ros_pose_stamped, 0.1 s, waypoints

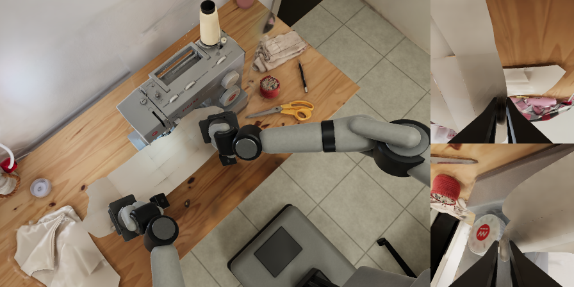R 590 -57 171, 41 -50 -77, 53 81 -25, 11. L 548 347 148, 16 48 -86, -97 22 -6, 9. Camera 374 163 962, 21 -19 -96, -66 -75 0
right_pose: {position: {x: 0.5899, y: -0.0572, z: 0.1713}, orientation: {x: 0.228, y: 0.912, z: -0.204, w: 0.274}}
right_gripper: {position: 0.0112}
left_pose: {position: {x: 0.5477, y: 0.3473, z: 0.1480}, orientation: {x: -0.610, y: 0.748, z: 0.140, w: 0.222}}
left_gripper: {position: 0.0094}

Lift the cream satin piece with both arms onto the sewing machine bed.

right_pose: {position: {x: 0.5925, y: -0.0592, z: 0.1607}, orientation: {x: 0.231, y: 0.916, z: -0.190, w: 0.268}}
right_gripper: {position: 0.0000}
left_pose: {position: {x: 0.5478, y: 0.3488, z: 0.1159}, orientation: {x: -0.621, y: 0.755, z: 0.102, w: 0.184}}
left_gripper: {position: 0.0000}
